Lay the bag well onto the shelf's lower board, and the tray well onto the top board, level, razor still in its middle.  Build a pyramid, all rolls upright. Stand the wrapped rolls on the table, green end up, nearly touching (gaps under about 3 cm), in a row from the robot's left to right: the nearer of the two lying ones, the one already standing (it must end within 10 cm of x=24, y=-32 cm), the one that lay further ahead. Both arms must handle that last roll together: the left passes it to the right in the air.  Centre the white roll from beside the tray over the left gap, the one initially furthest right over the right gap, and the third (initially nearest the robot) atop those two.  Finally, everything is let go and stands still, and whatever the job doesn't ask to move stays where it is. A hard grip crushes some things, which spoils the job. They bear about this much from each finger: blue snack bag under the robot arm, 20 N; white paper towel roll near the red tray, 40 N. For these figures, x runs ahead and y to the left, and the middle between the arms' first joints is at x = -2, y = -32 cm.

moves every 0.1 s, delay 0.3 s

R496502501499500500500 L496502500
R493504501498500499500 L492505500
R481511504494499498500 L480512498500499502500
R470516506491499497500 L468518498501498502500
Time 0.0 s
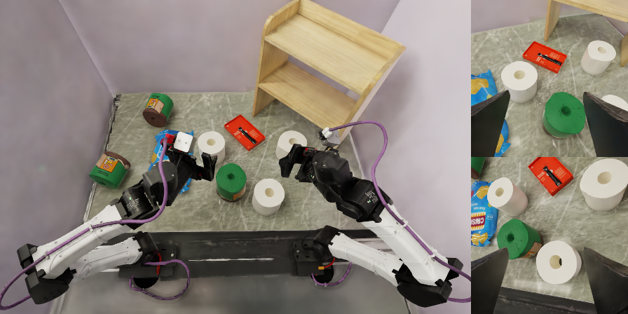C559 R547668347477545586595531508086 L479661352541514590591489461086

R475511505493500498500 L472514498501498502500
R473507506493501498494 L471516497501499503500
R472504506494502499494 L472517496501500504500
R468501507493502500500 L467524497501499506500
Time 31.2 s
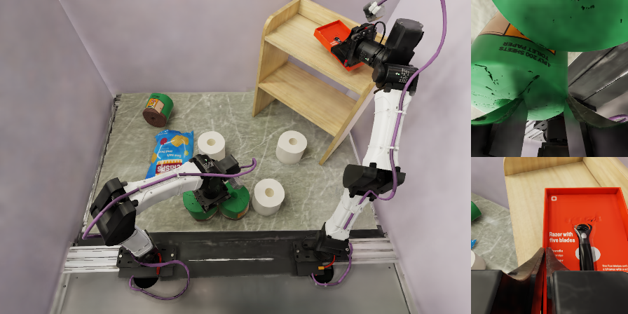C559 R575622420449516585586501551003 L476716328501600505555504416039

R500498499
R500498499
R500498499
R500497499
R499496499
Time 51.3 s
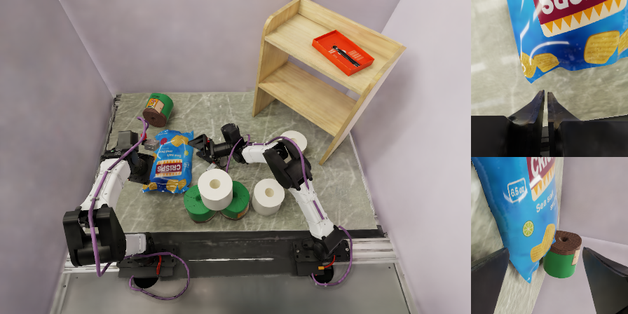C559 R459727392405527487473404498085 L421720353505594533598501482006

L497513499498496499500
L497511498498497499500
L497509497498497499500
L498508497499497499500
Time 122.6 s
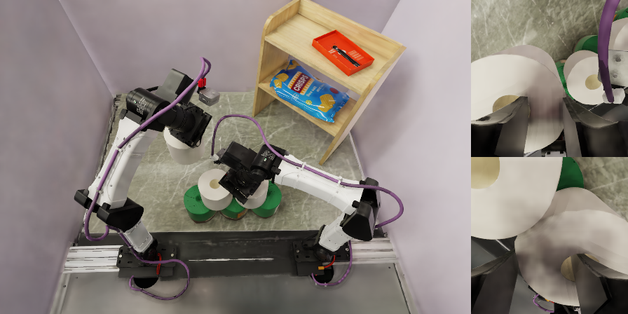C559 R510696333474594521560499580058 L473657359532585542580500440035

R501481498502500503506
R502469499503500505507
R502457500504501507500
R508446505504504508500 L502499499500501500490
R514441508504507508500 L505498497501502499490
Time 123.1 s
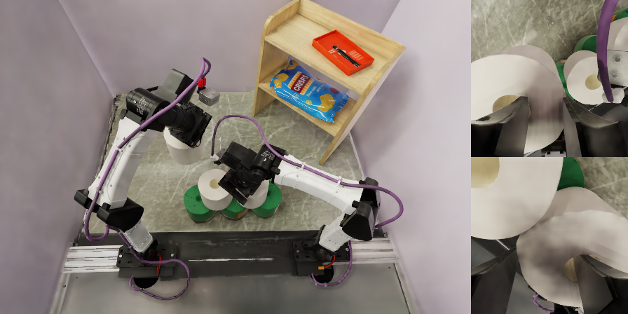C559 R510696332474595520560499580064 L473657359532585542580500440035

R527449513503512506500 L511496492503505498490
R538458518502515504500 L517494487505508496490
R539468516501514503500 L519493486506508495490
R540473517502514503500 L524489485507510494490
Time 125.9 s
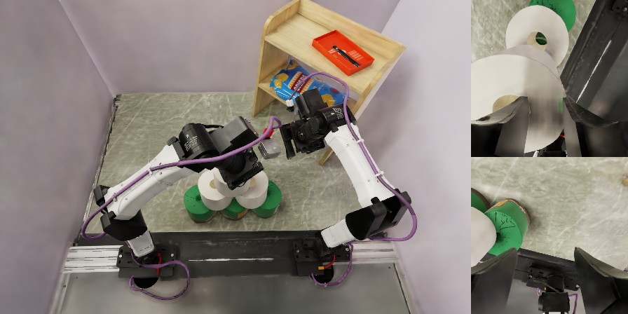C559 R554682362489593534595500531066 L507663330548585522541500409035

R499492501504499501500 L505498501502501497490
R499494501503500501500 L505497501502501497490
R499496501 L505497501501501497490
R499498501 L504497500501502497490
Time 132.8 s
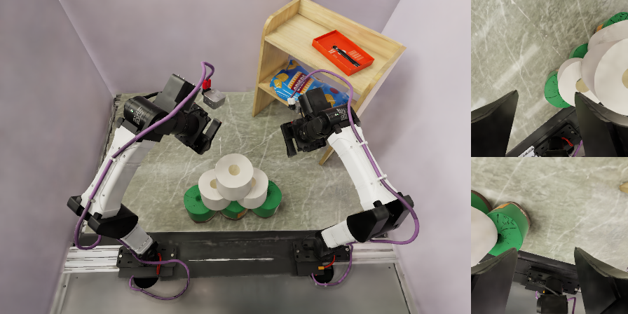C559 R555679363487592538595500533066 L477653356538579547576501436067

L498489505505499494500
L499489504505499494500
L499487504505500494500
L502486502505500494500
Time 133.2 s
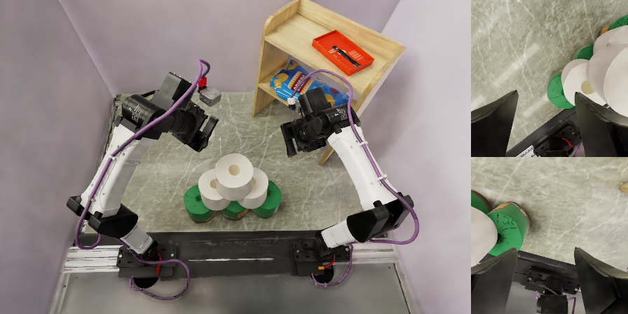C559 R555679363487592538595500533066 L475654358536580548579501438067

L503487501505501495500
L504487499505501495500
L504487499505501495500
L504487499505501495500
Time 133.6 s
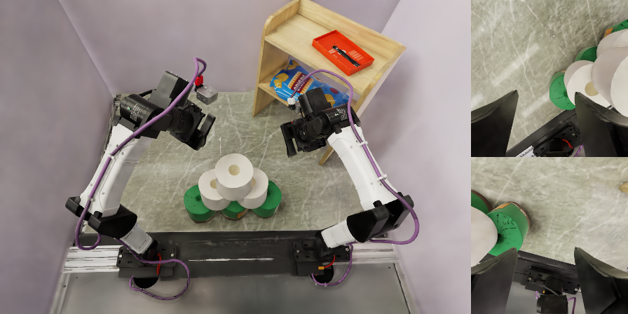C559 R555679363487592538595500533066 L474654360536579549580501440067

L504487499505502495500
L504488499504501495500
L504491499503501496500
L503496500
L503499500
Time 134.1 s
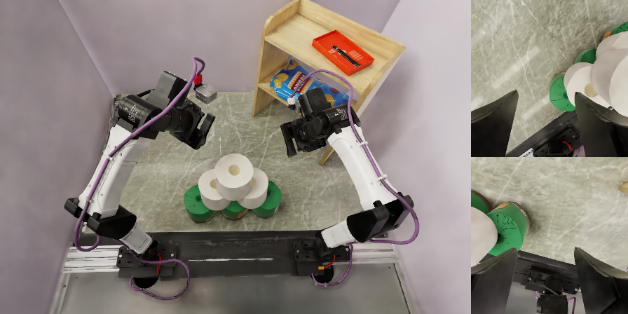C559 R555679363487592538595500533066 L474652360538577552580501439067

L502501500
hold
hold
hold
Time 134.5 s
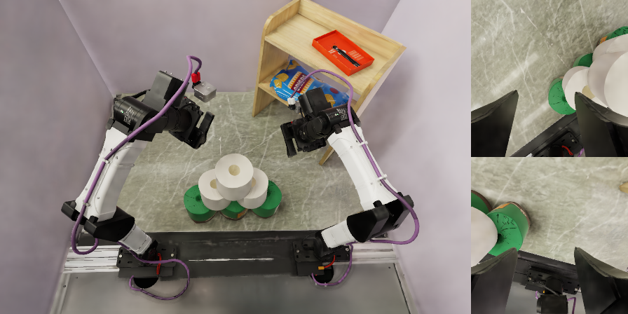C559 R555679363487592538595500533066 L475651360540575553579500439067

hold
hold
hold
hold
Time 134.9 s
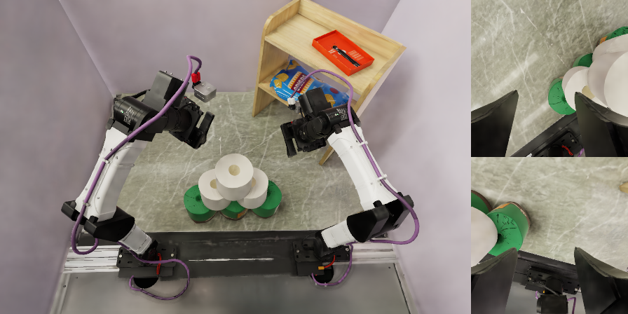C559 R555679363487592538595500533066 L475651360540575553579500439067

hold
hold
hold
hold
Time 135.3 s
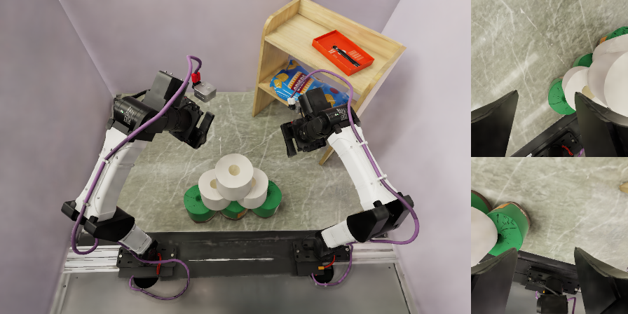C559 R555679363487592538595500533066 L475651360540575553579500439067

hold
hold
hold
hold
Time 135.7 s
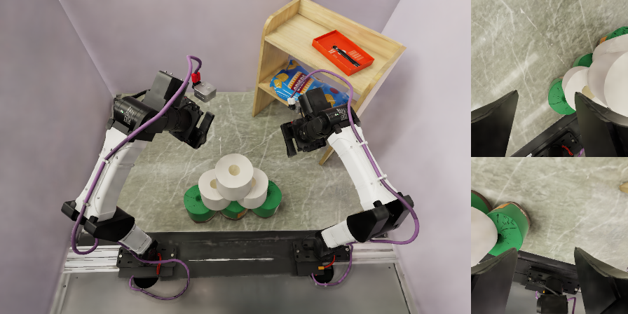C559 R555679363487592538595500533066 L475651360540575553579500439067

done
